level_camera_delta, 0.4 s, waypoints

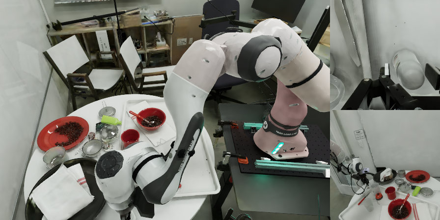R -130 730 244, 1 100 1, 1 1 -100, 54. Camera 778, 0 67 75, 100 0 0

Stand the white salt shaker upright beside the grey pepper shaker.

R496504498500500501499
